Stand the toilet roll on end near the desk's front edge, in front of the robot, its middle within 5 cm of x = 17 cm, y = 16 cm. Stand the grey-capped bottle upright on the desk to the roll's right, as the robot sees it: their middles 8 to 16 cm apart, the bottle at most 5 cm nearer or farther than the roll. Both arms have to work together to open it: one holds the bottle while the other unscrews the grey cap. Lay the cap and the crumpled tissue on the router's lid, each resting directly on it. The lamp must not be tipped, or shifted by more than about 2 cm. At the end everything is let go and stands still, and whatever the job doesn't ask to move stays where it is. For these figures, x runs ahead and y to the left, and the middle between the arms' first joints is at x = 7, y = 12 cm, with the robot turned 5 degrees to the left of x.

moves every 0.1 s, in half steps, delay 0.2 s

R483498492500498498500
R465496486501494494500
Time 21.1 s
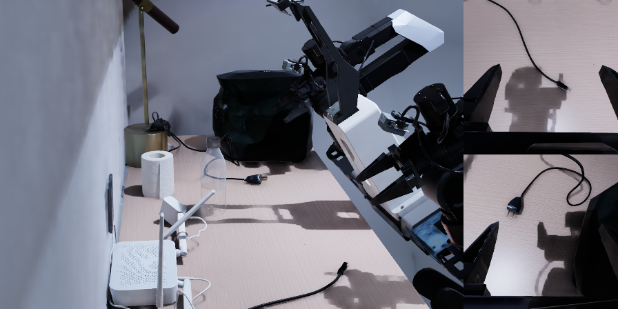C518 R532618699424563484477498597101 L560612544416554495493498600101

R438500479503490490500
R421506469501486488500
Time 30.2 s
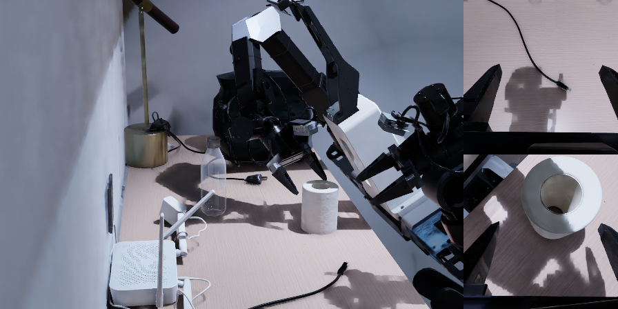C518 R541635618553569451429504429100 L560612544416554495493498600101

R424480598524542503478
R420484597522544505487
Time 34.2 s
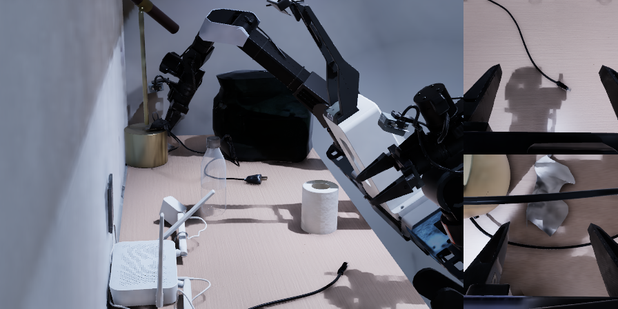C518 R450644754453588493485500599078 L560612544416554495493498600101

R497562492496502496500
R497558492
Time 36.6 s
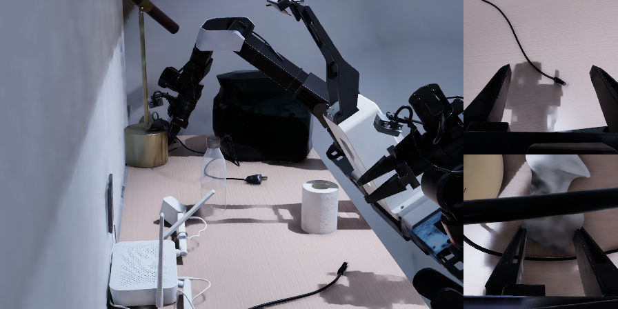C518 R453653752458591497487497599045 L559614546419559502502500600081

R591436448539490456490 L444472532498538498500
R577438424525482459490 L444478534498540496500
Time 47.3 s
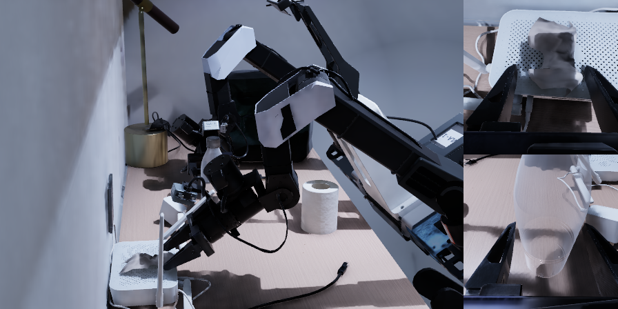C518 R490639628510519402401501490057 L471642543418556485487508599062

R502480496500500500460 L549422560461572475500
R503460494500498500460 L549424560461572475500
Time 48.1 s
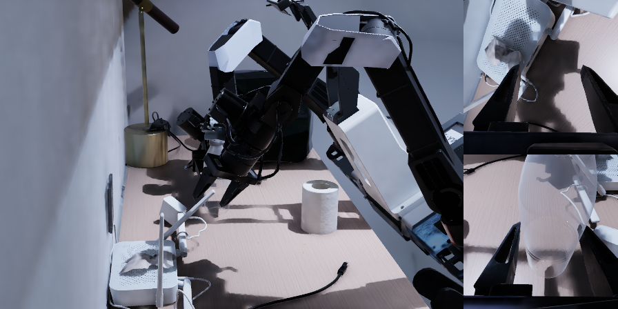C518 R494635617508523403400502492057 L491624563449585515577538551061

R555488388494496501490 L551452546471576476500
R555486388494498503490 L553458548469578474500
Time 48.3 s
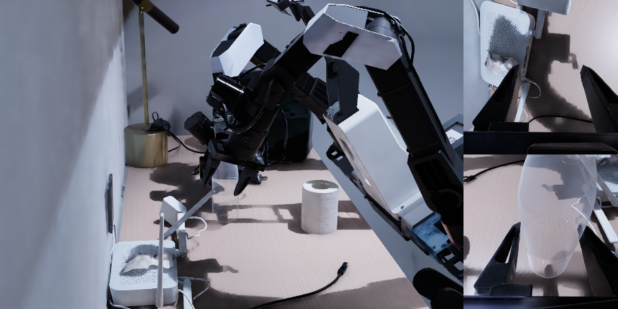C518 R498636607508523403400502492057 L496619566461590517590534526061

R555488390494498503490 L553464548469580472500
R555490394494500503490 L553468548471582470500
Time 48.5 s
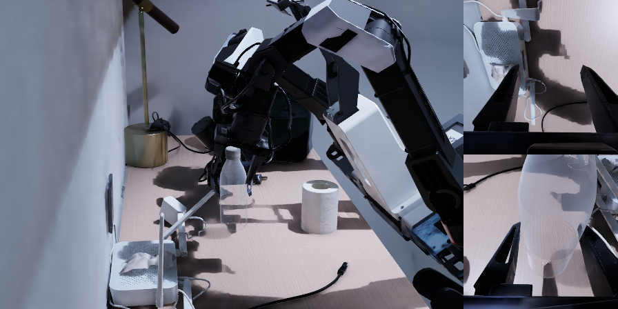C518 R503636597508523403400502492057 L501614569473595515596528498061

R544494415494500501490 L549476544475574475500
R536494436492498501490 L543482541476566477500
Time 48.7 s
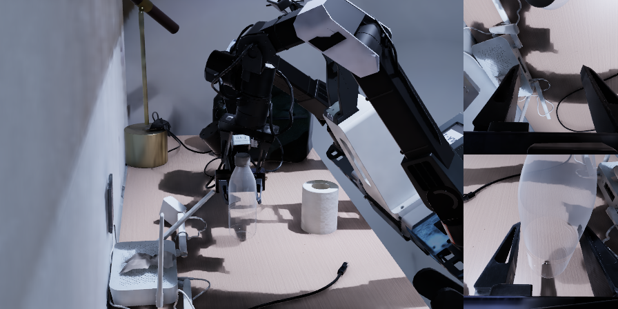C518 R509637585507523403400502494057 L508608573489599508592514463061

R516490464494500501490 L527494529486540486500
R504484482494500503490 L508502521496516496500
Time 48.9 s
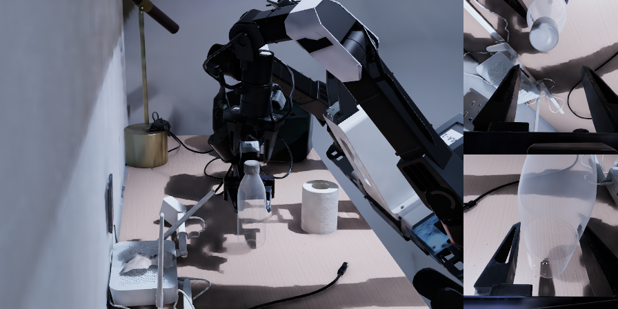C518 R512638580507523403400502493057 L511606575495600504585506448061

R499480492494500503490 L501504508
R497480494494500503490
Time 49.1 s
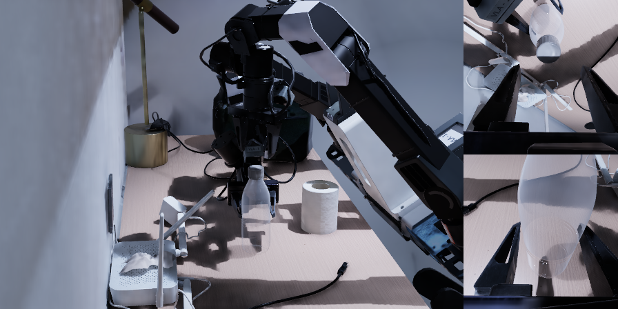C518 R513639577507523403400502493057 L513606578500600500579500439061

R499480494
R499482494
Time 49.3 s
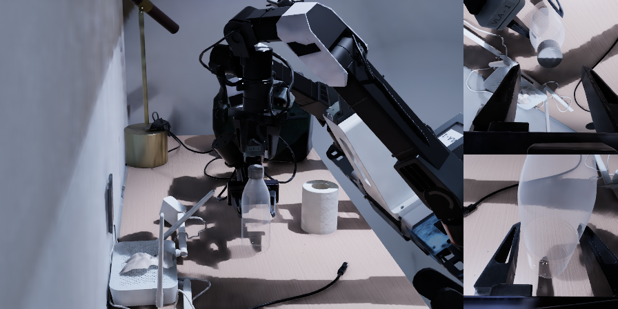C518 R513639577507522403400502493057 L513607578500600500579500438061

R500484496
R500488498
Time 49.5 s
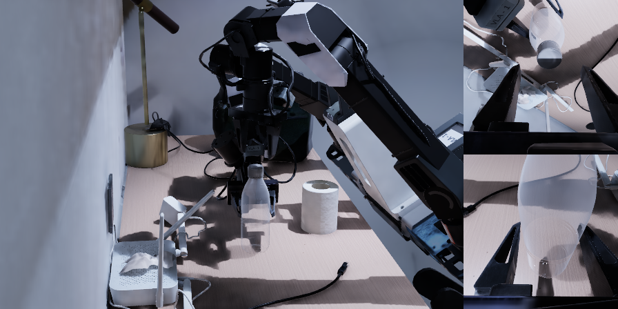C518 R513638577507522403400502493057 L513607578500600500579500438061

R498492498
hold
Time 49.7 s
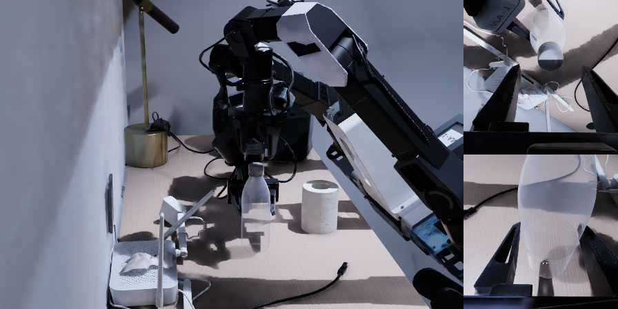C518 R513637577507520402400501493057 L513607578500600500578500438061

hold
hold
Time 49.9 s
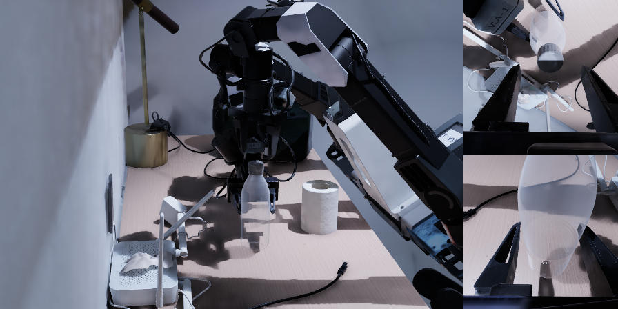C518 R513637576507520402400501493057 L513607578500600500578500438061

hold
L498512496498500500488
L497524492498500500488
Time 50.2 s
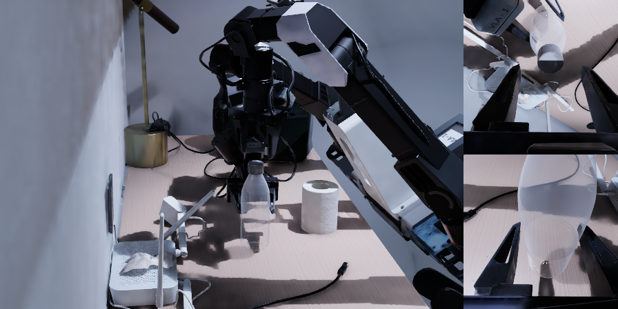C518 R513637576507520402400501493057 L513607578500600500578500438061

L497534490498500498493
L497536488
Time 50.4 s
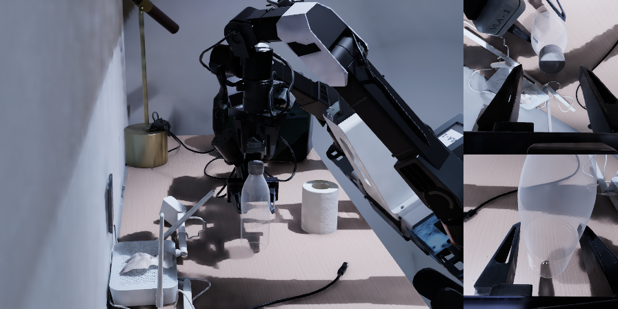C518 R513637576507520402400501493057 L513608579499600500577501437050

L499534492
L501532494
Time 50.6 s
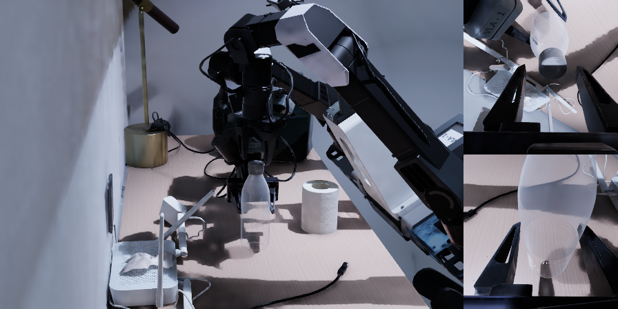C518 R513637576507520402400501493057 L512611578499600499577500436049

L500518496500498498460
L502508496500498498460
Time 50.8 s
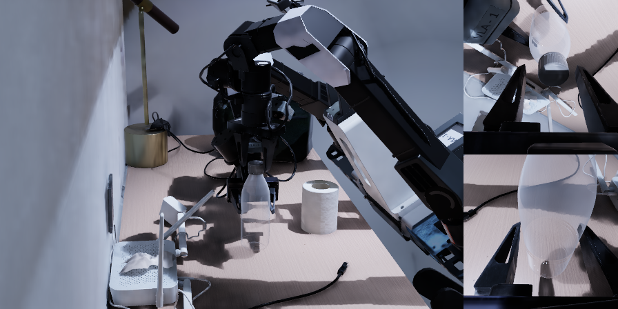C518 R513637577507520402400501493057 L512615578500600499577500436049

L500502496500498500465
L500502498500498500471
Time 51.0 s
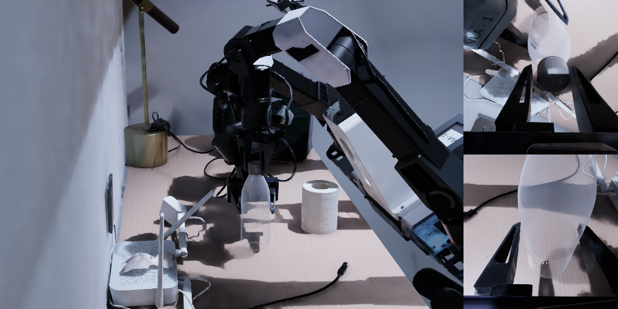C518 R513637576507520402400501493057 L512615577500600499577499437033

L500502498500498500471
L500500498500498500471
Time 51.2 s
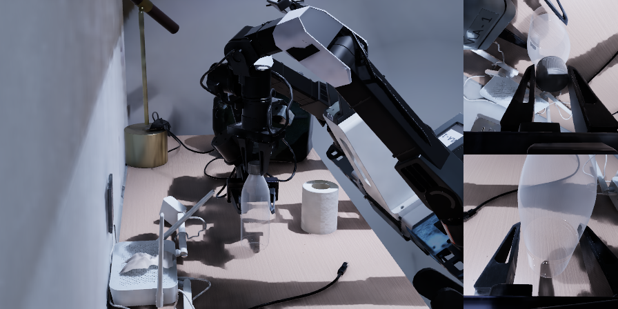C518 R513637577507520402400501493057 L513615577500600499577500437030

L500500498500450500490
L498498498500400500490
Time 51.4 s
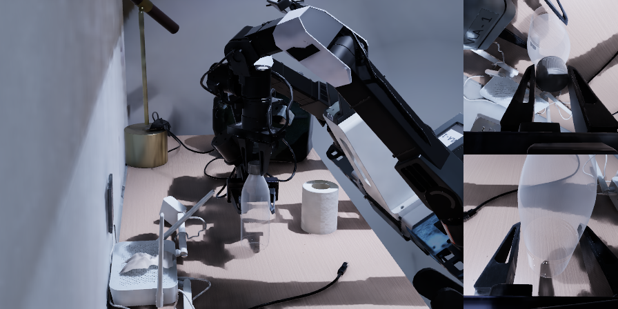C518 R513637577507520402400501493057 L513615577500600499577500437030

L498498498500382500490
L498498500500384500490
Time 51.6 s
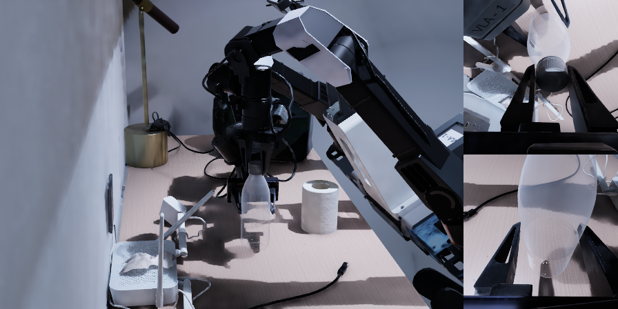C518 R513637576507520402400501493057 L513615577500600500595500469030

L500498500500384500490
L498496500500384500490
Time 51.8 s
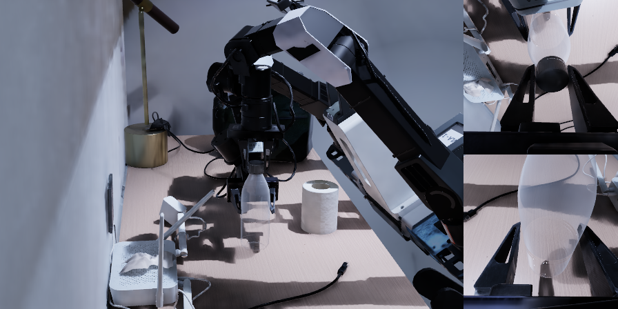C518 R513636576507520402400500493057 L513615577500600500600500501030

L498496500500384500490
L498496500498384500490
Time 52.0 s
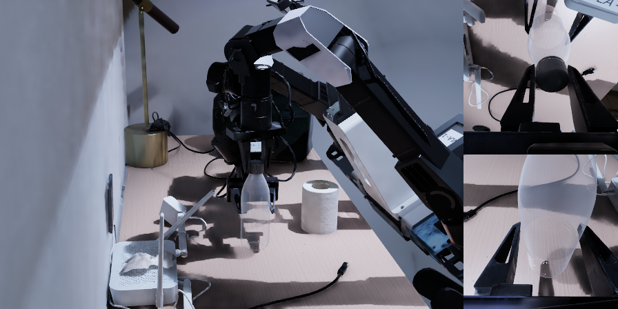C518 R513636576507520402400500493057 L513615577500600500585500553030

L500498498498384500490
L500498500498384502490
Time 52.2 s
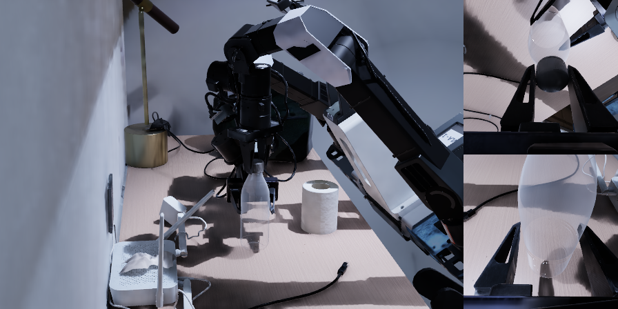C518 R513637576507520402400501493057 L512614577500600500563500578030

L500498500498384502490
L500498500498386500490
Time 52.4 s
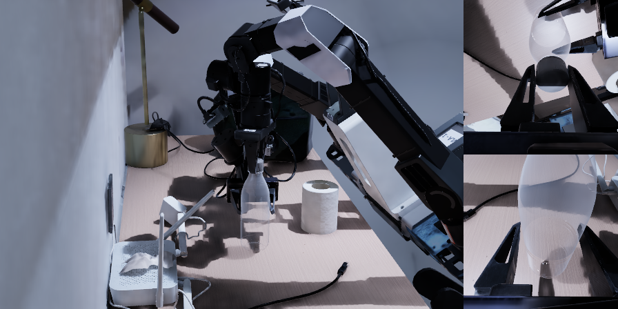C518 R513637576507520402400501493057 L512614577500600500513500599030

L498498500500386500490
L498496500500386500490
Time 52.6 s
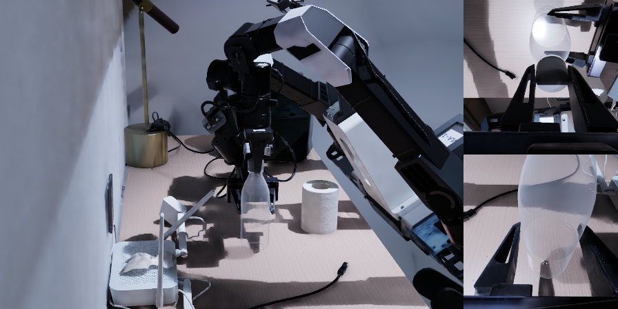C518 R513637576507520402400501493057 L513614577500600500481500598030

L498496500498384502490
L498496500498384502490
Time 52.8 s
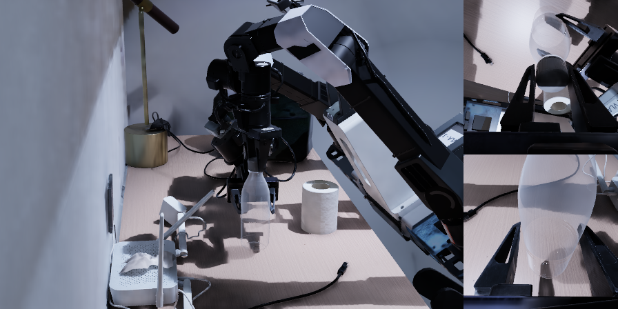C518 R513637576507520402400501493057 L513613577500600500442500581030

L500494498498386500490
L500490498498384500490
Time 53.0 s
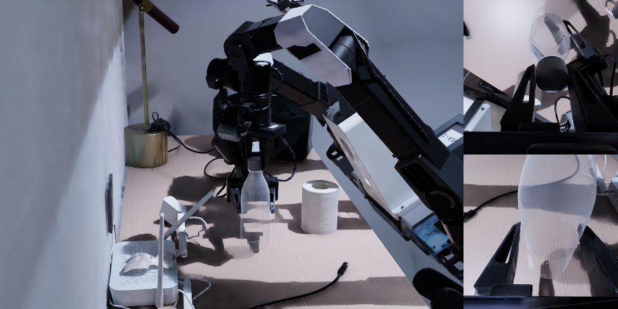C518 R513636576507520402400500493057 L512613577500600500408500539030

L500492500498434500490
L500496500498486500490
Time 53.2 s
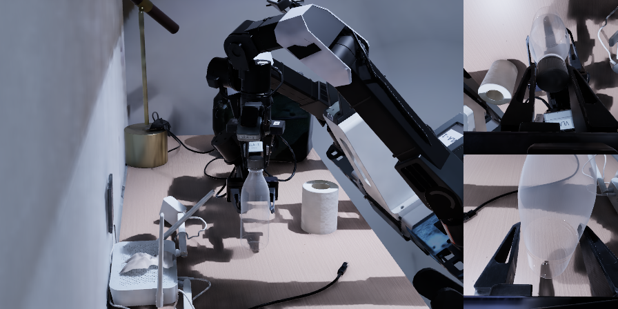C518 R513636576507520402400500493057 L512612577500600500400500507030

hold
hold
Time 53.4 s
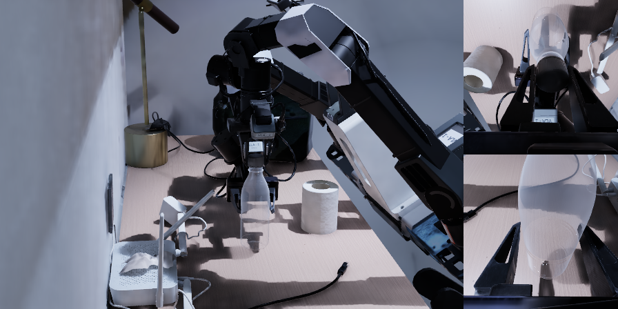C518 R513636576507520402400500493057 L512612577500600500401501489030

hold
L498482500
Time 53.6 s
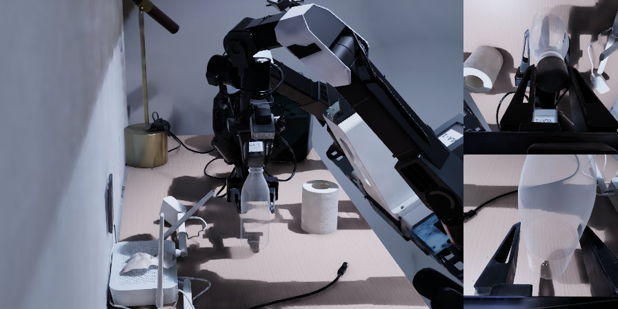C518 R513636576507520402400501493057 L512612577501600500401501489030

L496462500
L465468492499500508490
L435486486500502514490
